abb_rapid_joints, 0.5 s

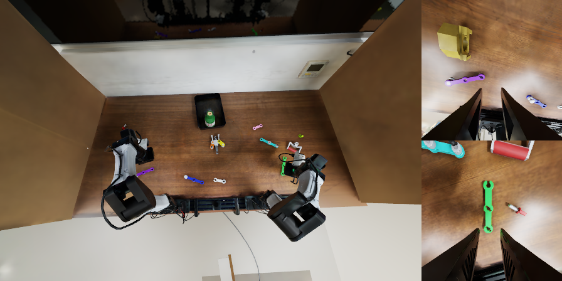R joints -50 70 35 -41 -6 -28, 164 -406 68, 24 -12 -96, -34 -94 4, 34. L joints 26 89 63 -63 1 11, 242 362 112, 1 -1 -100, 26 -96 1, 31. Camera 28 26 910, 37 0 -93, -4 -100 -1
T_ROB_R: MoveAbsJ [-49.9,69.9,34.7,-40.6,-6.0,-28.3], vmax, fine, tool0;
T_ROB_R: g_MoveTo 33.6;
T_ROB_L: MoveAbsJ [26.0,89.3,63.3,-63.0,0.8,10.9], vmax, fine, tool0;
T_ROB_L: g_MoveTo 31.3;

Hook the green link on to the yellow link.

T_ROB_R: MoveAbsJ [-50.7,69.9,32.0,-38.9,-7.6,-28.7], vmax, fine, tool0;
T_ROB_R: g_MoveTo 32.6;
T_ROB_L: g_MoveTo 31.0;
